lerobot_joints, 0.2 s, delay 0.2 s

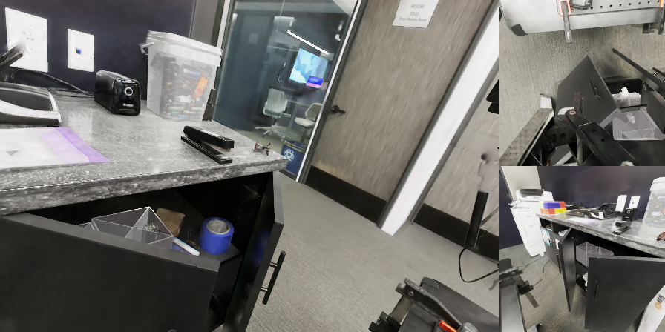R joints -3 -30 -11 -146 0 118 -11, 383 -80 250, 4 9 -99, 3 100 9, 65. Camera 358 370 206, 64 -69 -35, -65 -72 25
{"j1.pos": -3.0, "j2.pos": -30.5, "j3.pos": -10.8, "j4.pos": -145.8, "j5.pos": -0.1, "j6.pos": 117.6, "j7.pos": -10.7, "grip.pos": 74}

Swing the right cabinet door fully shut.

{"j1.pos": 1.4, "j2.pos": -13.1, "j3.pos": -11.5, "j4.pos": -149.4, "j5.pos": 0.6, "j6.pos": 145.7, "j7.pos": -18.6, "grip.pos": 6}
